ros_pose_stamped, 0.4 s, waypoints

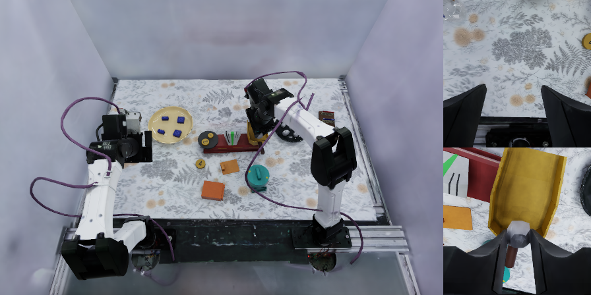R 375 -107 122, 32 12 -94, 33 -94 0, 27. L 244 318 193, 57 0 -82, 0 -100 0, 68. Camera -174 26 968, 50 1 -87, -1 -100 -2
right_pose: {position: {x: 0.3747, y: -0.1073, z: 0.1224}, orientation: {x: -0.971, y: -0.166, z: -0.171, w: 0.031}}
right_gripper: {position: 0.0268}
left_pose: {position: {x: 0.2441, y: 0.3178, z: 0.1932}, orientation: {x: 0.955, y: -0.002, z: 0.297, w: 0.002}}
left_gripper: {position: 0.0681}

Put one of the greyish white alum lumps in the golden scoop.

right_pose: {position: {x: 0.3735, y: -0.1072, z: 0.1311}, orientation: {x: -0.969, y: -0.161, z: -0.186, w: 0.034}}
right_gripper: {position: 0.0000}
left_pose: {position: {x: 0.2439, y: 0.3179, z: 0.1924}, orientation: {x: 0.955, y: -0.001, z: 0.298, w: 0.000}}
left_gripper: {position: 0.0692}
